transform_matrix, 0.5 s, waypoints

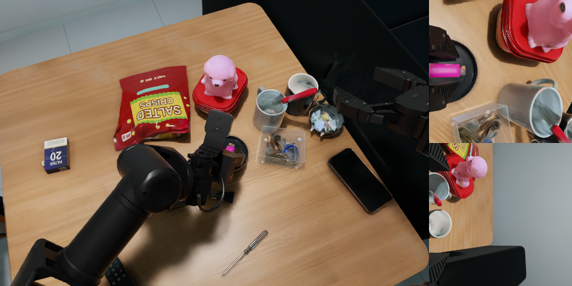R 464 -312 245, 87 27 -41, 24 -96 -11, 108. L 474 -69 26, 46 -35 -82, -61 -79 0, 35. Camera 163 61 777, 41 -12 -90, -29 -96 0
right matrix: 0.429 0.242 0.870 0.464 0.003 -0.964 0.266 -0.312 0.903 -0.112 -0.415 0.245; gripper: 0.108
left matrix: 0.647 -0.609 0.459 0.474 -0.497 -0.793 -0.352 -0.069 0.578 -0.001 -0.816 0.026; gripper: 0.035

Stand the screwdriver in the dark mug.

right matrix: 0.648 0.162 0.744 0.430 -0.060 -0.963 0.262 -0.281 0.759 -0.215 -0.614 0.222
left matrix: 0.678 -0.565 0.471 0.466 -0.465 -0.825 -0.320 -0.042 0.569 -0.002 -0.822 0.063; gripper: 0.036
